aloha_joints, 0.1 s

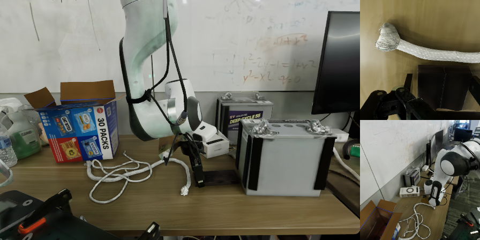R joints 8 46 -13 -124 -20 176 78, 546 -59 11, 11 -18 -98, 86 52 0, 77. Camera 11 -261 424, 84 43 -33, 45 -89 -2
[0.132, 0.802, -0.222, -2.163, -0.354, 3.073, 1.362, 0.88]

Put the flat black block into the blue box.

[0.132, 0.802, -0.222, -2.163, -0.353, 3.073, 1.362, 0.40]
